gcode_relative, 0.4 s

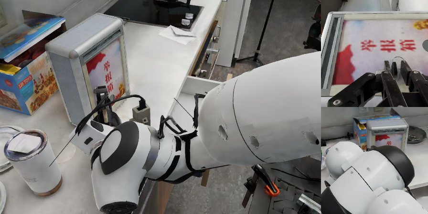R 750 157 333, 76 -65 -1, 1 2 -100, 22. Camera 290 518 808, 43 -59 -68, -81 -59 0

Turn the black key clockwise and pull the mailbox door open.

G91 G1 X0.3 Y0.2 Z0.4 A-0.3 B-0.1 C-0.2 S0.0
